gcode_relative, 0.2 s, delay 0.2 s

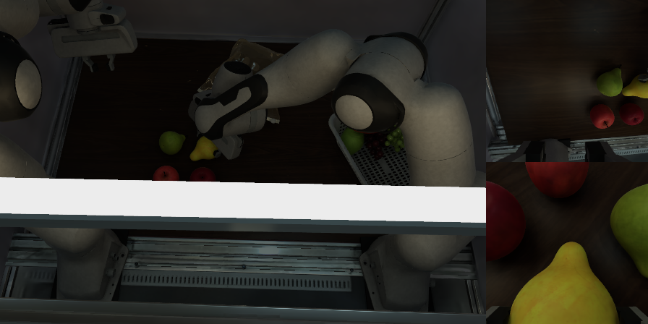R 313 111 47, -26 28 -93, 76 65 -2, 64. L 401 376 273, -46 -12 -88, 4 -99 12, 27. Camera -298 19 1150, 45 -1 -89, 3 -100 2

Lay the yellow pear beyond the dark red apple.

T1 G91 G1 X0.3 Y-0.1 Z0.1 A0.0 B0.0 C0.0 S59.8
T2 G91 G1 X0.0 Y0.0 Z0.0 A0.0 B0.0 C0.0 S27.4
